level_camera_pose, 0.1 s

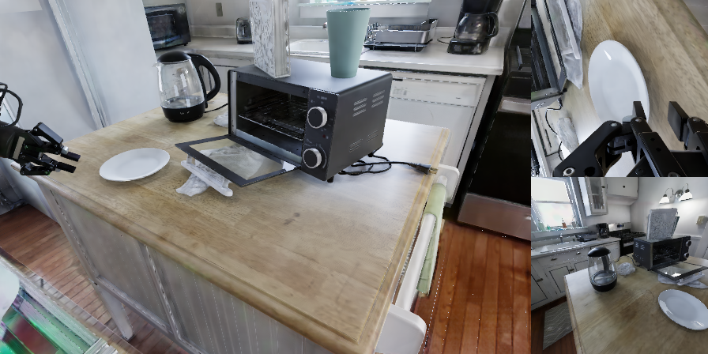R -480 323 625, 79 58 19, -57 82 -11, 30. Camera 378, -3 53 85, 100 5 0
R380581406579558519443582489030

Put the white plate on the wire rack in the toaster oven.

R379584409583550523451587488030
